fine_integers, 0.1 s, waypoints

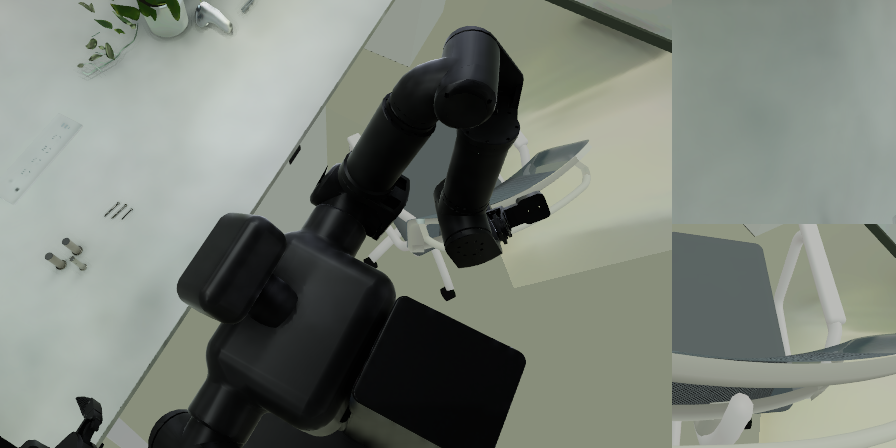R -216 -456 204, 7 -64 -76, -74 48 -47, 81. L 369 346 111, 77 -21 -61, -25 -97 2, 108. Camera -170 139 1272, 19 -35 -92, -88 -48 0
-21557,-45649,20358,11542,-25112,9604,8101,36928,34634,11088,26876,-3270,13229,10780

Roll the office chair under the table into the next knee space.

-20518,-46222,18226,11833,-25224,9637,8116,36928,34633,11088,26876,-3270,13229,10780
